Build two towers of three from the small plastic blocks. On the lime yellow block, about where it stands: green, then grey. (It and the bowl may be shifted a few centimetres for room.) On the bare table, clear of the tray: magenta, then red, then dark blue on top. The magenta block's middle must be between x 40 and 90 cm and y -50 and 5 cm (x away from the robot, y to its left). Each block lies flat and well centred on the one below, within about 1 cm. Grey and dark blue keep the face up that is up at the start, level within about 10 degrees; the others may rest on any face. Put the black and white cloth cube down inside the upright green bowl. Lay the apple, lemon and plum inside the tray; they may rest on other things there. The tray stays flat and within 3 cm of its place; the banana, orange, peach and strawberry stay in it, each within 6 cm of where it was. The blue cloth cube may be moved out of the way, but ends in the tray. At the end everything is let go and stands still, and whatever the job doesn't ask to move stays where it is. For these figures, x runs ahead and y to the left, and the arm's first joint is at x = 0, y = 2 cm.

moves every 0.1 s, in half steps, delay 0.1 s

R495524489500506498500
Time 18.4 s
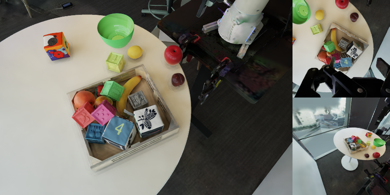C563 R517567337487599498580510440088e611498424

R491546479498512498500
R479592457499522496500
R473628438497530494500
R467656425497536490500
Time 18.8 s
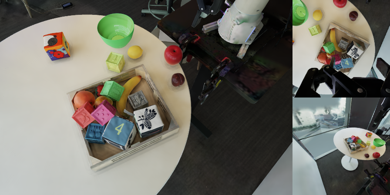C563 R515574335487599499576509435088e608497421

R464668419497540490500
R462670417498542488500
R462666417495544489500
R460662414495544489500
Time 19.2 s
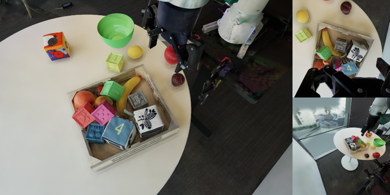C563 R511599325491600500563506422088e596498409

R457658412497544490500
R457654410498542488500
R455652410498542488500
R462626421497536490500
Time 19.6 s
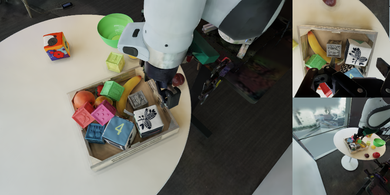C563 R507624315496600501546503411088e581504395

R468600432499528494500
R478556449499518496500
R484522464498512498500
R489500476498508500500
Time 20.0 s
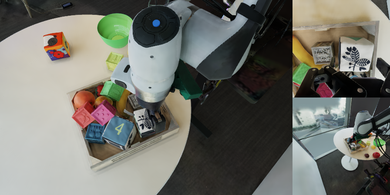C563 R503640307500600502535502406088e571512384

R492490485498506500500
R495490489
R499494494
R500496496
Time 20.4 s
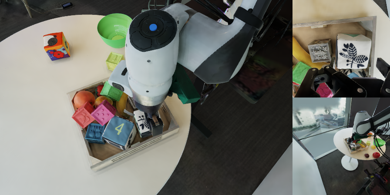C563 R502639305499600501533501406088e570513383

hold
hold
hold
hold
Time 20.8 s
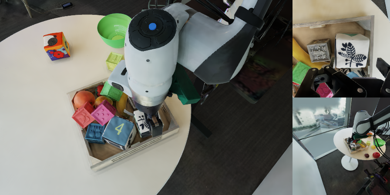C563 R502639305499600501532501405088e570513383

hold
hold
hold
R503516506500504500500
R504532515500508500500
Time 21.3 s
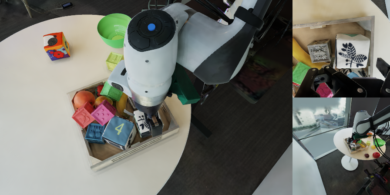C563 R502639305500600501531501405088e570513383

R504544515500506500500
R503550510
R501548504
R502542500
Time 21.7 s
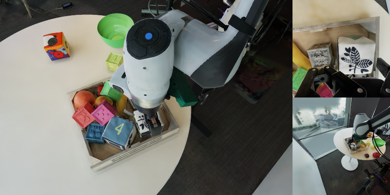C563 R502644307501600503529502404088e568515381

R502526500496500503500
R500514500496500503500
R500504500496500503500
R500500500496500503500
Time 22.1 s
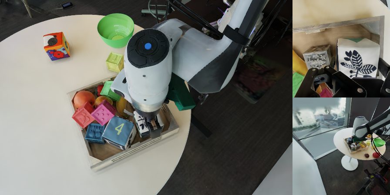C563 R502649307502600503529502404088e567516380

R500500500496500503500
R500498500496500503460
R502498502496500503460
R503496504498500502460
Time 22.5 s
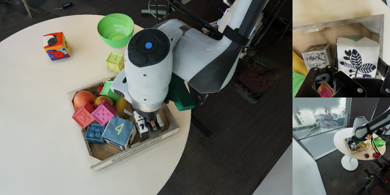C563 R502649306501600501529501404079e567516380

R505494507500500502460
R505492507500500500460
R505490507500500500460
R505468507500500500460
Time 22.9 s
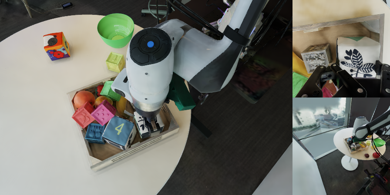C563 R502649306500600501529501404069e567516380

R503448506
R505410509
R508380513
R517350538502502498490
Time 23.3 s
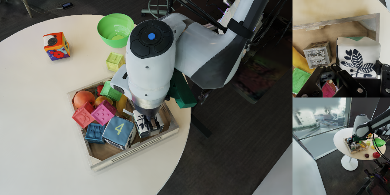C563 R501643306499600499528500404069e569514382

R525332560502504496490
R531344603502506496490
R535366639502506496490
R529406673502504496490
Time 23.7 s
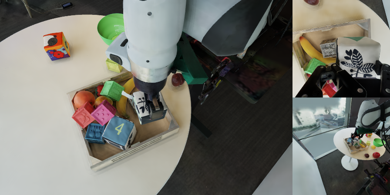C563 R503621312499600500525500403069e578506392

R520438692502504496490
R503470698502504496490
R492490694502504496490
R473506686500504496490
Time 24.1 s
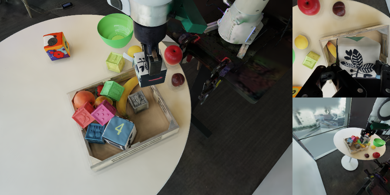C563 R502612338500600500520500402069e589499406

R458514676500504498490
R439522666500504500490
R426526658500504500490
R414528653
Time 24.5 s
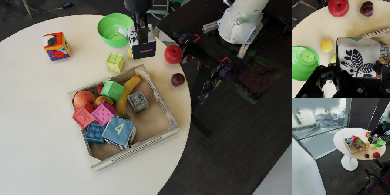C563 R496615365502600500514500401069e592498413

R405530649502502500490
R401532645
R396530640504500500490
R411520614
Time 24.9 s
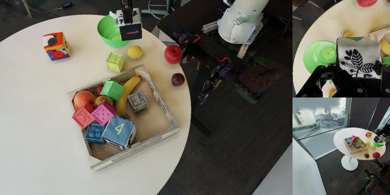C563 R484619389502600499511499401069e587499415

R426512590
R450506548
R465500520
R475498503
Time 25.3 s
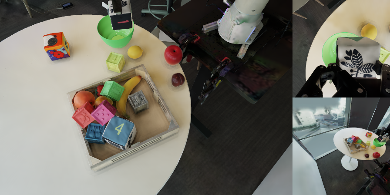C563 R476622402502600500509500400069e581500414

R480496499
R484496498
R484496498
R486498498
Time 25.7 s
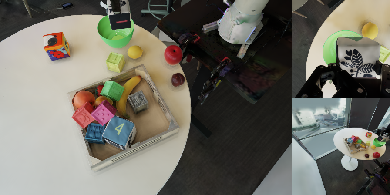C563 R475622402501600501510500401069e580500414

R492500499
hold
hold
R504498502
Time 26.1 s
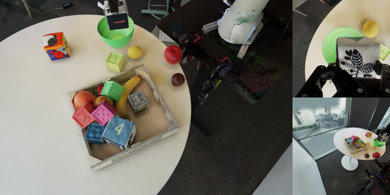C563 R473622402501600501512501401069e579501413

R504498502
R504498502
R504498500
hold
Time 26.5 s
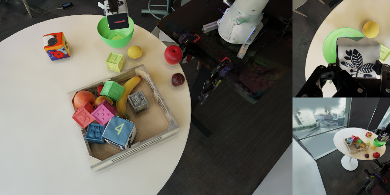C563 R473622402502600501512501401069e578501413

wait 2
R493502507
R484508512
R477510519
R471514523
R476512517
R480512512
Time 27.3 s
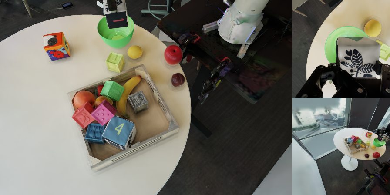C563 R472622405502600500512500401069e577501413

R485508506
R490506503
R492504503
R492504503
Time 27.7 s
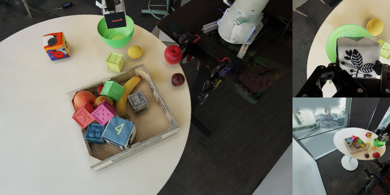C563 R471623405502600501512500401069e576502413

R494504503
R496504503
R496504501
hold
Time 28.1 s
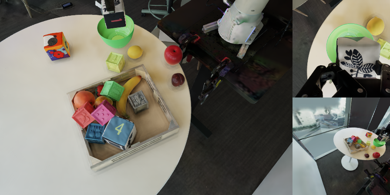C563 R470623406502600501512501401069e575502413

hold
hold
hold
hold
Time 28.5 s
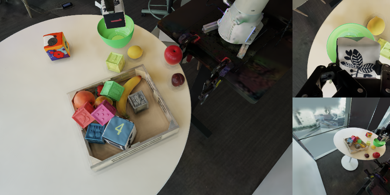C563 R470624406502600501512501401069e575502413

hold
hold
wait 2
R504520502
R506542503
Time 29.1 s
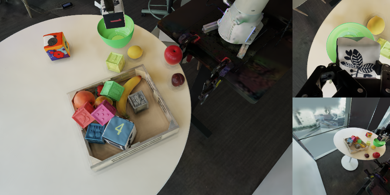C563 R469624406502600501512501401069e574502412

R507564505
R509580505
R507582505
R506580503
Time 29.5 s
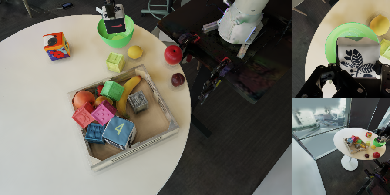C563 R470632406502600501511501401069e571504411

R506572503
R504566500
R504550497
R505538495
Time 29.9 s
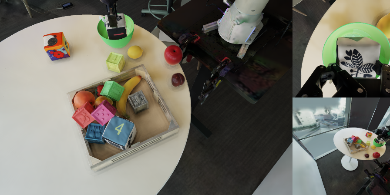C563 R470642407502600502511501401069e565507409

R505522495
R507510495
R507504495
R507502495
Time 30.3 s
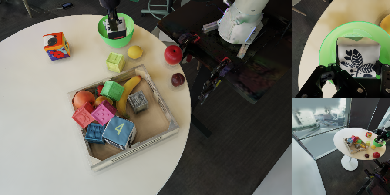C563 R470646407502600502511502401069e563508407

R507502495
R507502495
R506502497
R506502499
R506502501
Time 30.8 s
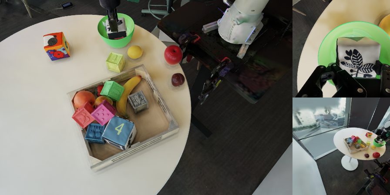C563 R470646406502600501512501401069e563508408

R504500500
hold
hold
hold
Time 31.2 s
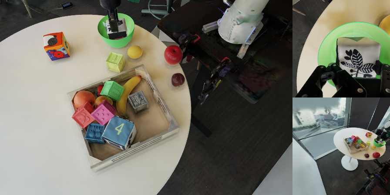C563 R470647406502600501512501401069e563508408

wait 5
R502496500500502500519
R502496500500502500519
R500494500500502500519
R500492500500502500512
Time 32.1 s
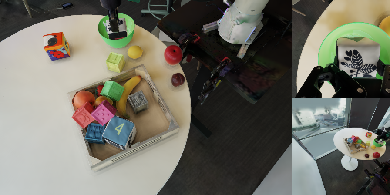C563 R470646406502600501512501401081e563508408

R498474500
R500456500
R509430505
R521408511
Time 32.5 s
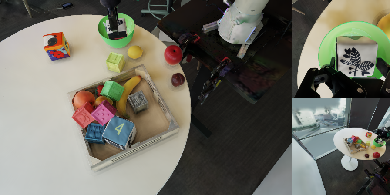C563 R470643406501600500512500401088e566507409

R562398518502506496500
R602396523504512499500
R625410487504518499500
R633424450504522500500
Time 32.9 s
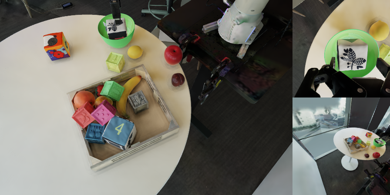C563 R476630407501600499510499400088e576502413

R603474404504524500495
R570520378504526500495
R539572386506526501500
R514610405506524501500
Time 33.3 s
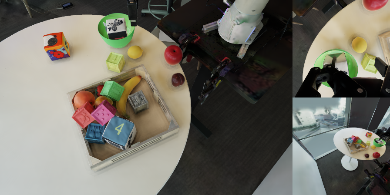C563 R491625393501600498499498400083e590498417

R500614439506520501500
R492604465504516499500
R486570482504512499500
R483538492502508500500
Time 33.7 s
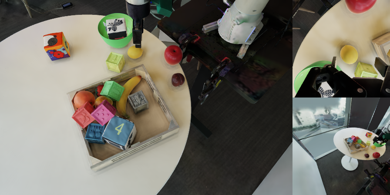C563 R495639383500600500492500400083e584500411

R483516492502506500500
R483504492502506502500
R483502492
R485502492
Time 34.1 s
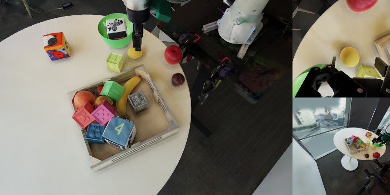C563 R495642383500600500490500400083e581500410

R487504492
R488506497
R492506501
R496506503
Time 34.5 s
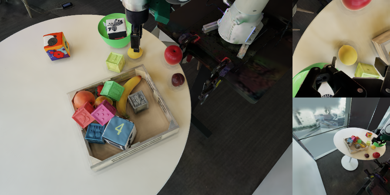C563 R493642381500600500488500401083e580501409

R497504506
R500500504
R500498504
R500496502
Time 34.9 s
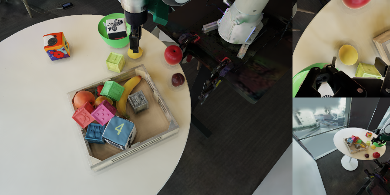C563 R493643382500600501488501401083e579501408

hold
hold
hold
hold
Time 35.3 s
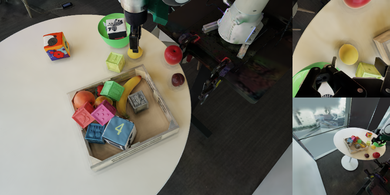C563 R492643382500600501488501401083e579501408

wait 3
R493510507498516500500
R482524514498534500500
R480542516498538500500
R480562514498534498500
R485574506498522498500
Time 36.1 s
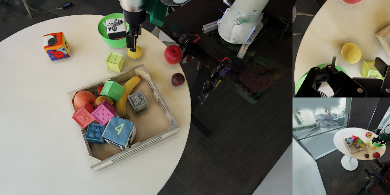C563 R491645384499600501476501403083e577502408

R488578500498514498500
R490568499498508498500
R491556495
R493544493
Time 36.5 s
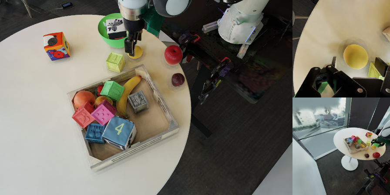C563 R490653385499600502469501405083e571505404

R493538491
R495528491
R495522491
R497516492
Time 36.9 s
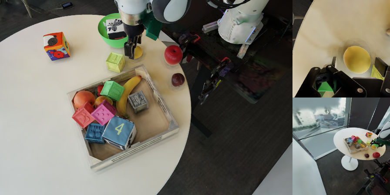C563 R490657385499600502468502405083e568507402

R497512494
R497512494
R497512494
R497512496
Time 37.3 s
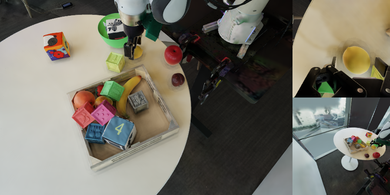C563 R490658385500600501468501405083e567507402

R498508500
R498506502
hold
hold
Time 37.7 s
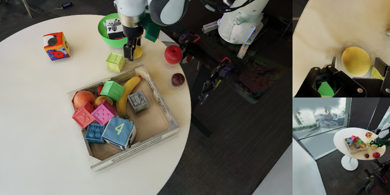C563 R489659385500600500468500405083e566508402

hold
R502496498
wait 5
R502496500500500500460
R502494500500500500460
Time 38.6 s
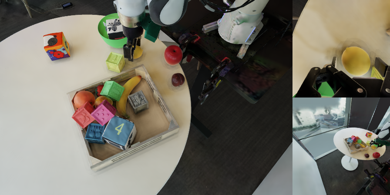C563 R489659384500600500468500405081e566508402

R502494500500500500460
R502494500500500500460
R502492500500500500460
R504494500500500500460
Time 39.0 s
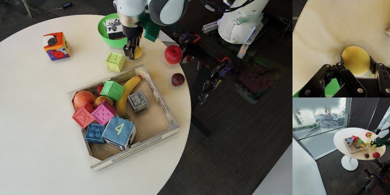C563 R489659384500600500468500405054e566508402

R504472500502500498460
R506452501502500498460
R509418489
R511390477502504498490
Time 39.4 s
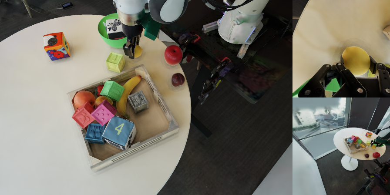C563 R489656384500600500469500405054e569506403

R521386430502510500490
R530394389502514500490
R539420352502520498490
R541446332504522499490
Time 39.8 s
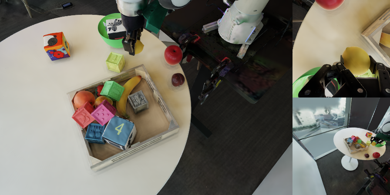C563 R491640372500600498465498406054e578502406

R538472327506526499490
R532488329506528499490
R525504330506530499490
R519518329506530497490
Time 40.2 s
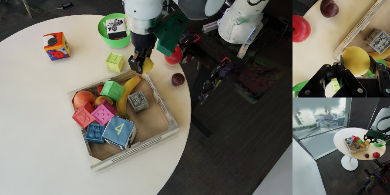C563 R499633345499600497455497411054e582501402

R516536327508528497490
R514550324508528497490
R510574342508524497490
R506592360508520499490
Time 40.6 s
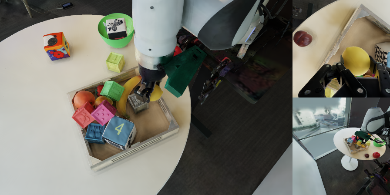C563 R506634319500600497444498417054e579505392

R495604409508514499490
R484610448508510501490
R477598475506508503490
R475584489504506502490
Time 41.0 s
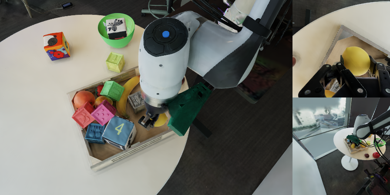C563 R509646306502600499439500420054e573513380

R479566491
R481552492
R481536494
R483526494
